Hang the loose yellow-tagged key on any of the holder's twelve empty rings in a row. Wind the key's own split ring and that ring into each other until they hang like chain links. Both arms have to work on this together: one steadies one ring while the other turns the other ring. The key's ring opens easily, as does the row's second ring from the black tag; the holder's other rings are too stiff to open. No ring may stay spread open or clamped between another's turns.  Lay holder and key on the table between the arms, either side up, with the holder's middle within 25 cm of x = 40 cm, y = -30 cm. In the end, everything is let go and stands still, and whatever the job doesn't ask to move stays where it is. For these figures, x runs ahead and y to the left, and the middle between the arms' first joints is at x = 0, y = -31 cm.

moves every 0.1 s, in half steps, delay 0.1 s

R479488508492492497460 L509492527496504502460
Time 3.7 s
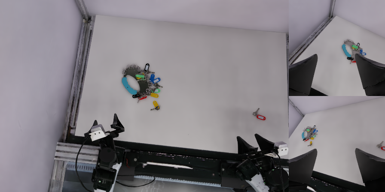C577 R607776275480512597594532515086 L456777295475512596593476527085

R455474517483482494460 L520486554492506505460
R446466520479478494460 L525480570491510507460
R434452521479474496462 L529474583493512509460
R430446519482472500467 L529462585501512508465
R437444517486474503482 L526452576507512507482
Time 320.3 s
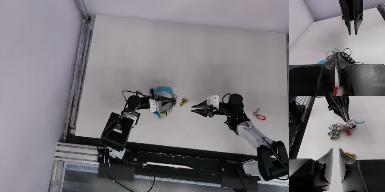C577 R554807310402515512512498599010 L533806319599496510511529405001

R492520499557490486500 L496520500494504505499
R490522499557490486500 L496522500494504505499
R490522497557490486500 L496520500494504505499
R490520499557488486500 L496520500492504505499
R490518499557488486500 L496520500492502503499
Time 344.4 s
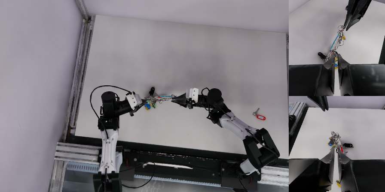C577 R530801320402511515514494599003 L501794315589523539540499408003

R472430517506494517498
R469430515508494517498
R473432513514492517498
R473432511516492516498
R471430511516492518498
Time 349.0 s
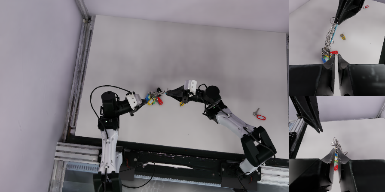C577 R524790325402501521521500598002 L501794315589523539540499408003

R495518486496544498499
R497520492498548498499
R502518498498552500499
R506518501498556500499
R508516503498558500499
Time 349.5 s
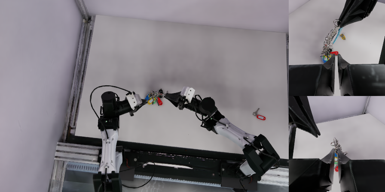C577 R521790323412503547547500588002 L501794315589523539540499408003

R509514505500558500499
R511512505500558500499
R515514505500554500499
R517514504500552500499
R519514506500546500499
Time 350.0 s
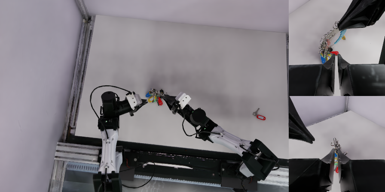C577 R519790322427503569569499573002 L501794315589523539540499408003

R517514506498542500499
R513514505498530500499
R509514505498520500499
R502514504500510500499
R498514502
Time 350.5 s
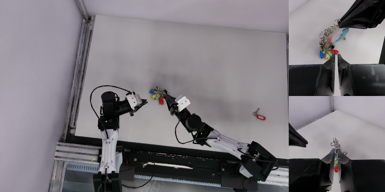C577 R522790323443502582582498557002 L501794315589523539540499408003

R494514499
R492514497
R492514497
R492514497
R494512497
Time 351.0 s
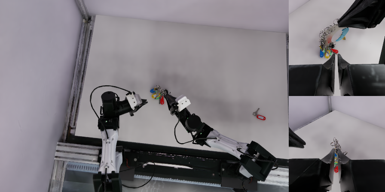C577 R522790323444502583583498556002 L501794315589523539540499408003

R496508496
R498508496
R500508498
R500508498
R502506500
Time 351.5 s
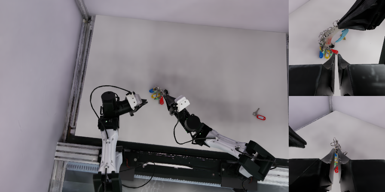C577 R521791323444502583583498556002 L501794315589523539540499408003

R502506500
R502506500
R502506500
R502506500
R502506500
R502506500
R502506500
R502506500
R502506500
R502506500
R502506500
R502504500494500497499
R500504500487500491499
R500502500481500488499
R498494500474500485499
R498492500468500481499
R502494498464500480499
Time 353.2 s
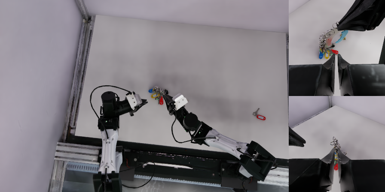C577 R521792323444510582583497556002 L501794315589523539540499408003

R504492498462500478499
R508492497462500478499
R510492495459500476499
R510494497459500476499
R510496499459500476499
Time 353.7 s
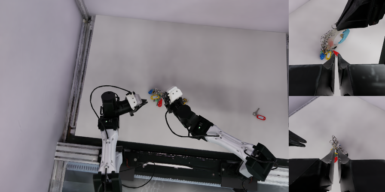C577 R519790324447535577582498558002 L501794315589523539540499408003

R510506499457502474499
R514514499457502472499
R514514497459502472499
R515512492461502474499
R517512490463502476499
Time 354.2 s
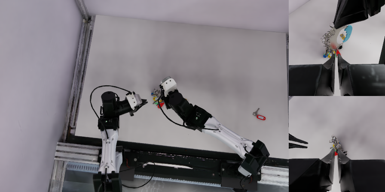C577 R518789326452555569581498558002 L501794315589523539540499408003

R519510490465502477499
R521508490470502481499
R521506490476502486499
R521506488483504490499
R519502488489504493499
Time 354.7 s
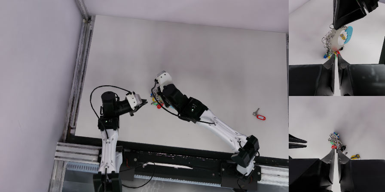C577 R518790325459570559581498559002 L501794315589523539540499408003

R515498492492504497499
R512498497494504497499
R512496497494502499499
R508496499
R506496499
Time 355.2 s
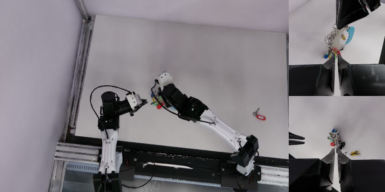C577 R519791324461572557581499558002 L501794315589523539540499408003

R504494500
R502496500
R500494500
R500496500
R500496500
R500496500
R500496502
R500496500
R500496500
R498496500
R498496500
R498496500
R500496500
R500496500
hold
R500496500
R500496500
R500488500502502500499
R500480500504502502499
R500470500504504502499
R502462500506504503499
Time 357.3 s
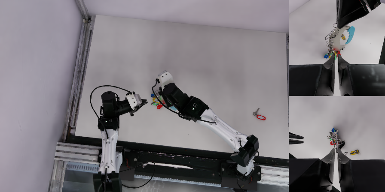C577 R520791324461573556582499558002 L501794315589523539540499408003

R504452502508506503499
R508450501508506503499
R514444501510508503499
R518438502512510503499
R524434503512510503499
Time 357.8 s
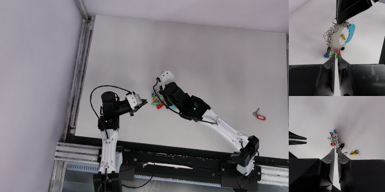C577 R520787325461571558583500556002 L501794315589523539540499408003

R529428505515512505499
R535426506517512504499
R543426508517512506499
R552430513517514504499
R560438516517514504499
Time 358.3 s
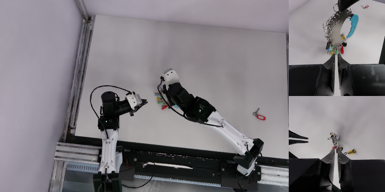C577 R524777325460566563585500553002 L501794315589523539540499408003

R568452517516516502499
R570464517514514501499
R571466521516514500499
R571462525518512502499
R579462526520512502499
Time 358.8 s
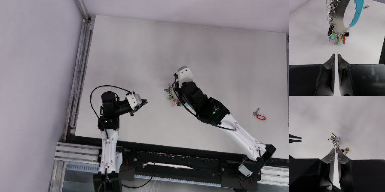C577 R536771327464563569589500547002 L501794315589523539540499408003

R583462526520510502499
R587464527521508504499
R587466527521508504499
R587474523521506504499 L514504503498502504516
R585476523519504504499 L529508507499502508516
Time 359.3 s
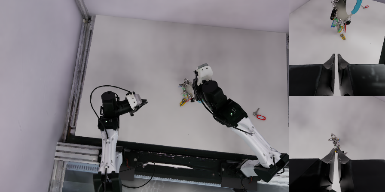C577 R554767330469557576592499538002 L501794315589524539540499408006

R558480518516500502499 L529508507499502510512
R558480520516498502499 L536504514499502514500
R560484520516498502499 L538502522500500518500
R556492516514498501499 L537500524500500516500
R566488517516500500499 L544510522498500520500
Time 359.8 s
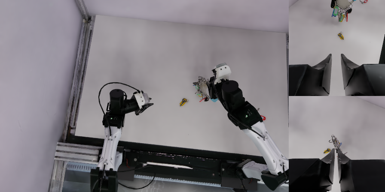C577 R570767332472553580594500534002 L510796316589531532534500406018

R566484519518498500499 L544516522496498523500
R558486518516498500499 L540514522496498523500
R566486519516498500499 L546516521497500524500
R566488517516496500499 L547520523495500529500
R558492516514496501499 L542520522497500526500
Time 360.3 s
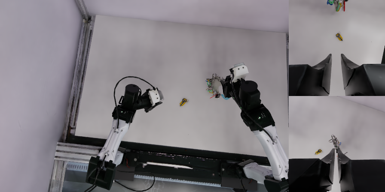C577 R584766334474549583595500530002 L520800318586543528530502405018

R564492515514496501499 L548524519497502530500
R564488517516494500499 L546528519497504532500
R556490516516494500499 L542522520499504530500
R564492515516494498499 L546526519499506532500
R564490515516494498499 L544530518498506536500
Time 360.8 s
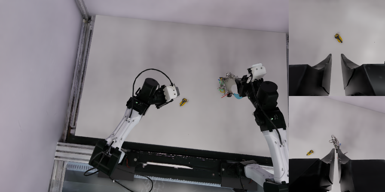C577 R600767336477546586597501525002 L531805321578558522525503403018

R552490515514492499499 L538526516499506532500
R558492516514494499499 L540532514498508536500
R560494514516492498499 L537538512496510541500
R543496512514490499499 L527528511499508532500
R550494513514492497499 L531534507498510536500
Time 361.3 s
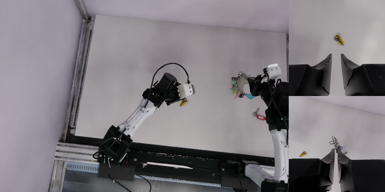C577 R613767337479543588597503522002 L541809324568571516519504402018

R548490513514490497499 L524540503496512541500
R554490515514490497499 L533542509497514545500
R562496516514492497499 L535550506495516547500
R534500517512490497499 L520556496493516549500
R510504519508488497499 L510550497493514547500
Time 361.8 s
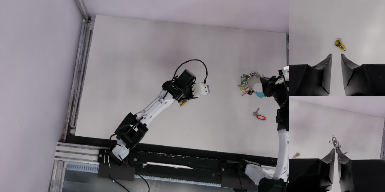C577 R627765336481538591598502520002 L551818326550586508509504400018

R492510519504488498499 L493532495496510537500
R492514517502488498499 L489528493496510535500
R494514517502490496499 L487526491495510533500
R494512517504492496499 L494520497497510526500
R497512514502494496499 L493526493495510527500
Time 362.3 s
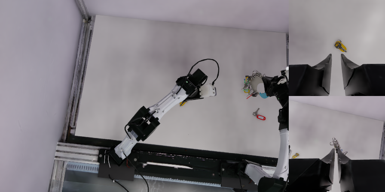C577 R626765337478537590597502523002 L554824328535594504504503400018

R497508510 L487524489495510527500
R498500504 L489518493497510524500
L487514491496510521500
L487516489496510521500
L487516491496510521500
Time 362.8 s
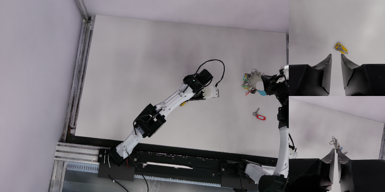C577 R627767339477537590597500525002 L555827327526596501500500400018

L489514493496508519500
L487512491498508516500
L485506490497506512500
L483500492499506510500
L487498493499504508500
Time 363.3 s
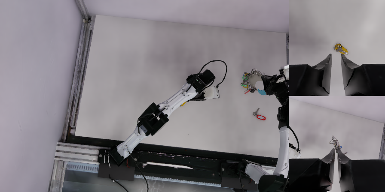C577 R627767339477537590597500525002 L555830327521598499498499400018

L487498493499504506500
L489498493499504506500
L491498495499504506500
L494498497
hold
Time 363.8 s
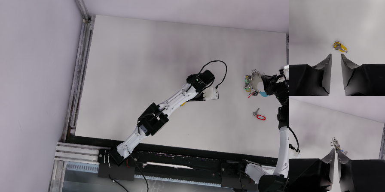C577 R627767339477537590597500525002 L553829327518598498497499400018

L498504498
L498504498
L500504500
hold
hold
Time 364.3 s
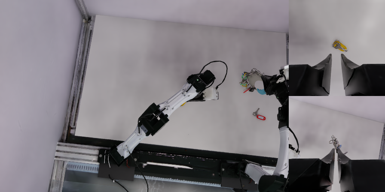C577 R627767339477537590597500525002 L553829326517599498496498400018

hold
hold
hold
hold
hold
